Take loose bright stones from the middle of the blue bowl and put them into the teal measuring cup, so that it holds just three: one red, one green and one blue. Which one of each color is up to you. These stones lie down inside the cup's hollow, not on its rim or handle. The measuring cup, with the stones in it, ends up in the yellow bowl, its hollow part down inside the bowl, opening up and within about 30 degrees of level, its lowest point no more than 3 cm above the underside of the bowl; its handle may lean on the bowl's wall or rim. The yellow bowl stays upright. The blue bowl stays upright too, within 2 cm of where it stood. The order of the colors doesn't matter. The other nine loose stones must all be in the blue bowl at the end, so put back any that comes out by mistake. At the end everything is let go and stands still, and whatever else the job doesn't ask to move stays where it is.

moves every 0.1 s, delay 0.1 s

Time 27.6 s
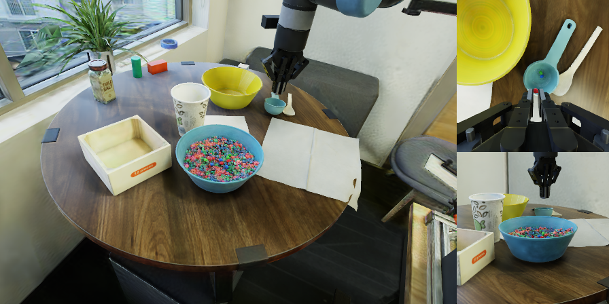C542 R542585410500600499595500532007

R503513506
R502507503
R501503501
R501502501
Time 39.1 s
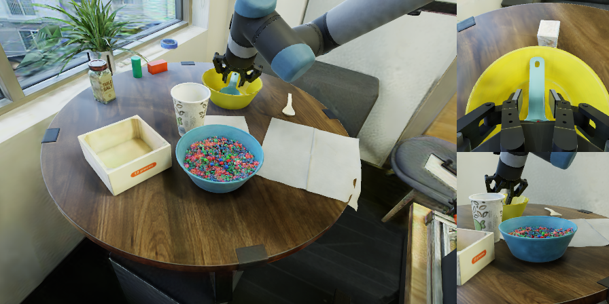C542 R512591430495585553598514486036

hold
R500492496
R500485492
R499472483492500499524
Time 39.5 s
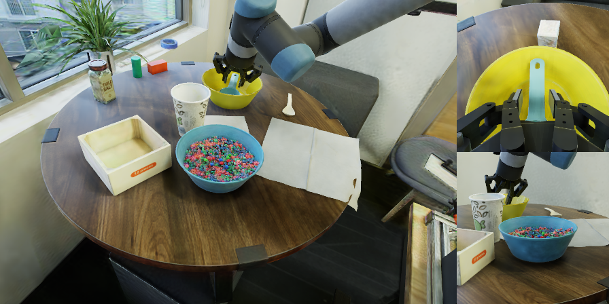C542 R512591430495585553598514486036

R498461475483500498524
R495451468471500497524
R493444464462500497524
R493445465460500497509
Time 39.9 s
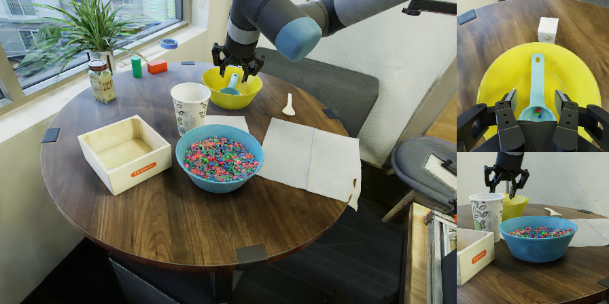C542 R511584425497591542598510485055

R494447467461500497500
R496456473469501498500
R497464479476501499500
R498474487484501499500
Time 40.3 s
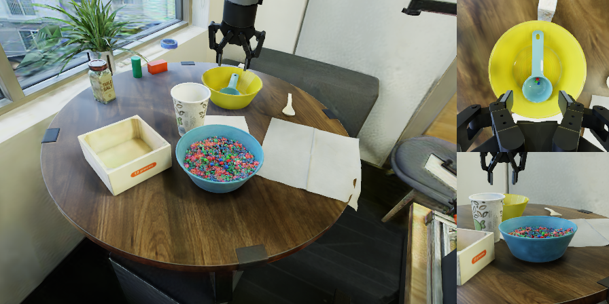C542 R510573417500599511599502483060

R499483492491500500500
R500490496495500500500
R500495498
R500498500
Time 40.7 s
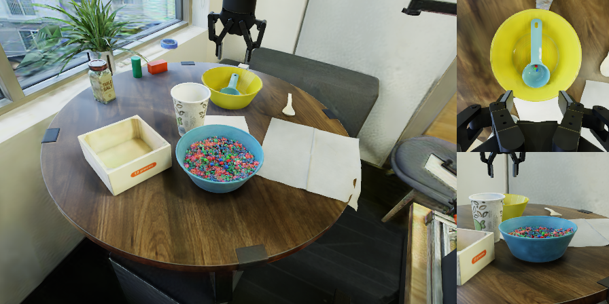C542 R509568414500600501599500483060

R500498500
hold
hold
hold
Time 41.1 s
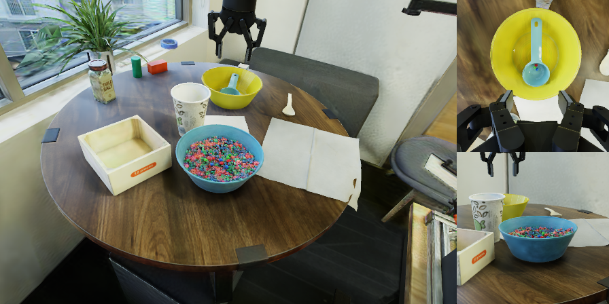C542 R509567414500600500599500483060

hold
hold
hold
hold
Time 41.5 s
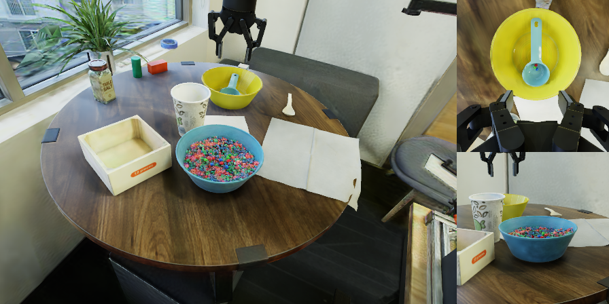C542 R509567414500600500599500483060

hold
hold
hold
hold
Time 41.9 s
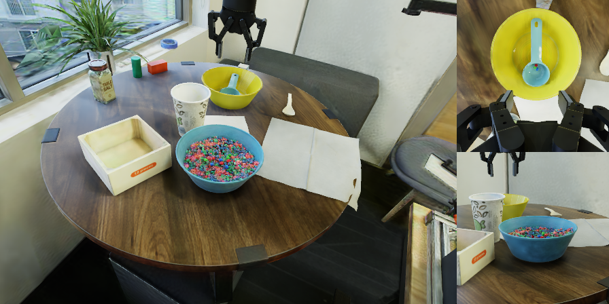C542 R509567414500600500599500483060

hold
hold
hold
hold
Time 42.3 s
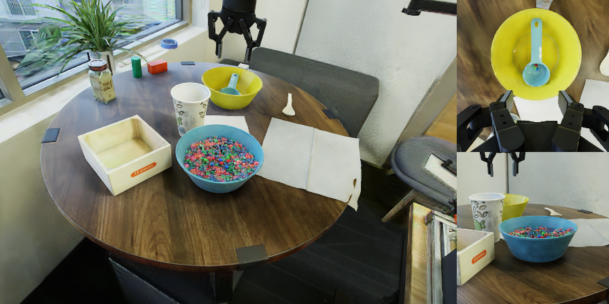C542 R509567414500600500599500483060

done
